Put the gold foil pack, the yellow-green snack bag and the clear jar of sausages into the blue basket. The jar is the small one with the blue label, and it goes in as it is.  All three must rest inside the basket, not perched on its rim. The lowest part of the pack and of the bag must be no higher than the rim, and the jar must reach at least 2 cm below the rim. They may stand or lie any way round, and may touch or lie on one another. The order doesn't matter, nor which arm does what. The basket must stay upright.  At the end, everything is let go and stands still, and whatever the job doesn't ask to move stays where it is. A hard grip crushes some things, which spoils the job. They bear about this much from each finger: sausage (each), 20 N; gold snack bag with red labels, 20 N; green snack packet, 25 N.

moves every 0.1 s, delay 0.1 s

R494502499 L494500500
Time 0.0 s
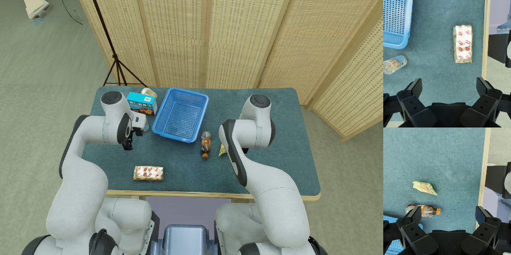C561 R556740362499600500497500400085e553657243 L432741366498600501494501400085e429657247

R488505498 L488500500
R472511496 L471500500
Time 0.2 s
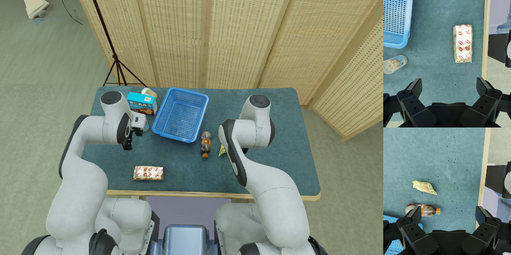C561 R555741362499600500497500400085e553657243 L431741366498600501494501400085e429657247

R461515494 L460500500
R448520491 L446500500
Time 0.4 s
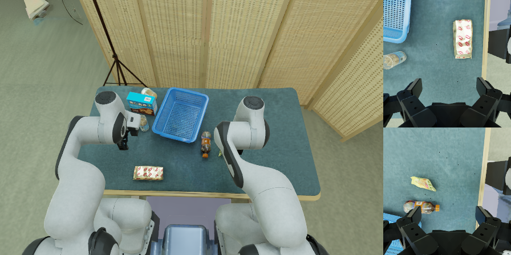C561 R549743361499600500497500400085e554657243 L425741366498600501494501400085e429657247

R443523491 L440500501
R440525491 L436500501499500499500
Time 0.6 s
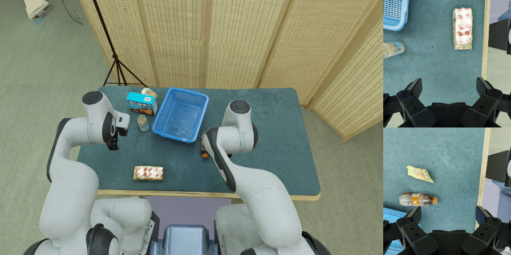C561 R537747360499600500497500400085e554657244 L413740366499600501494501400085e429657248

R440524492500499500500 L437500501
R440523492 L443500501
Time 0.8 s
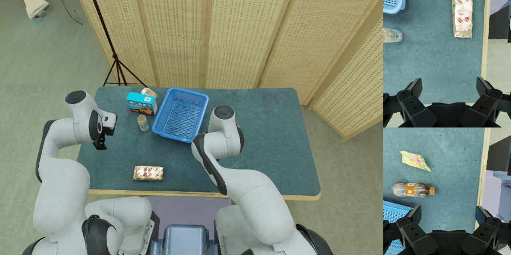C561 R524752358499600500498500400085e554656246 L399741367499600501495501400085e429655252

R439523492 L449500501
R439524492 L461500501
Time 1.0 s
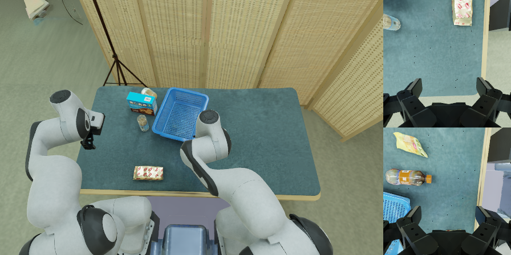C561 R512757356499600500499500400085e553654251 L388741367500600501495501400085e428654256

R439524492500499500500 L467500501
R440523492 L480501501
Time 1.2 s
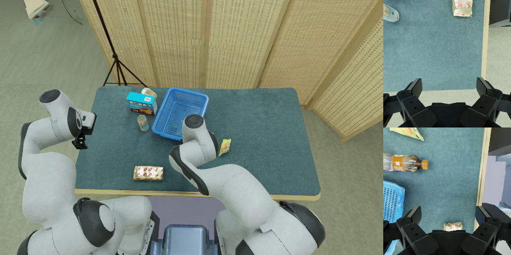C561 R499762355499600500499500400085e551652258 L380740367500600501495501400085e427653259

R440523492 L487501500
R440523492 L495500500
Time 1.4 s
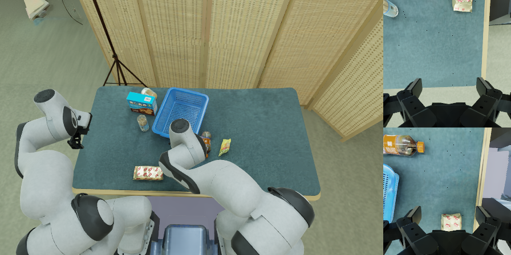C561 R486767353499600501500501400085e547650266 L376741368500600500494500400085e426652261

R440524493499500499500 L497500500
R440525493
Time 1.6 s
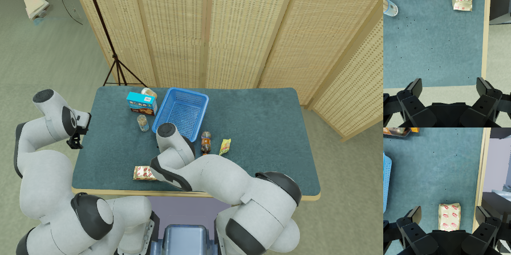C561 R473772351499600500500500400085e543650276 L375741368500600501494501400085e426652261

R441526495
R449529495
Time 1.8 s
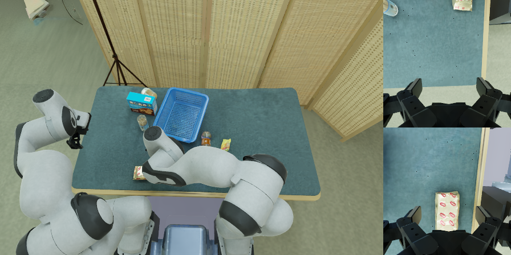C561 R460777350500600499500499400085e539651289 L375741368500600501494501400085e426652261

R456530495501499499500
R471529497
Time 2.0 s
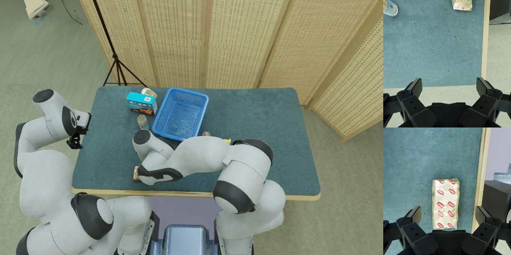C561 R450784349500600499500499400085e535654301 L375741368500600500494500400085e426652261

R481527499
R494520502
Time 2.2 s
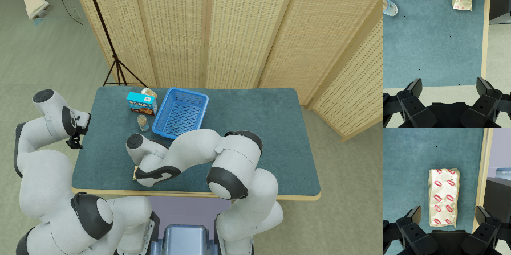C561 R444790348500600500501500400085e532658309 L375741368499600500494500400085e426652261

R497514502
R499505501
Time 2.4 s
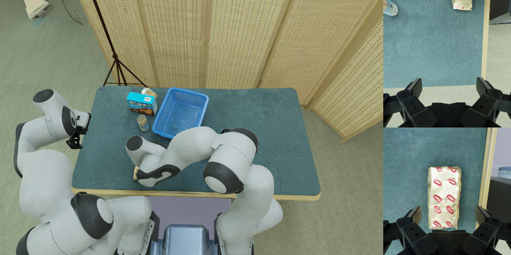C561 R443794348500600500501500400085e530660313 L375741368499600500494500400085e426652261

hold
hold
